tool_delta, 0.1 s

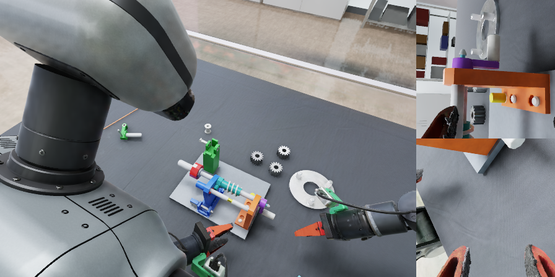R 229 585 208, -71 70 9, 70 69 20, 29. L 41 603 217, 85 30 44, -17 94 -31, 51. Camera 696, 0 76 66, 100 0 0

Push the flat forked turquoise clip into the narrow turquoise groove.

R486502495492490464499 L500500500500500500499
